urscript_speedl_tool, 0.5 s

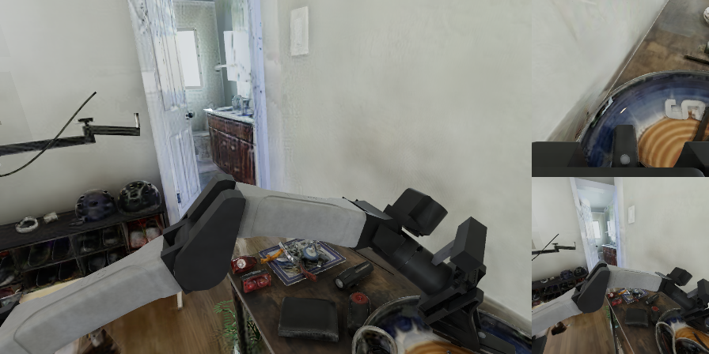R 298 399 335, 70 52 -49, -61 9 -79, 28. Camera 438, -2 33 94, 100 6 0

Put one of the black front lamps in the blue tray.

speedl(in_tool([-0.001, 0.000, 0.000, 0.00, 0.01, 0.00]), a=5)
rq_move(255)
